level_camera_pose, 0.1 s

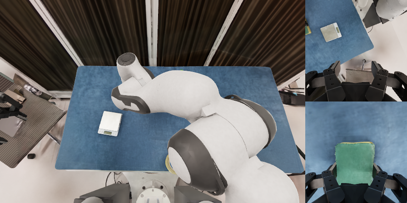R -96 822 372, 1 100 -1, -22 -1 -98, 63. L -367 414 98, 0 100 0, -49 0 -87, 60. Camera 846, 0 92 38, 100 0 0
R476705343501600499478499402063 L408603275500600500451500413060

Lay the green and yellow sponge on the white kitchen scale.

R476706343500600500477500403022 L408603274500600500451500413060
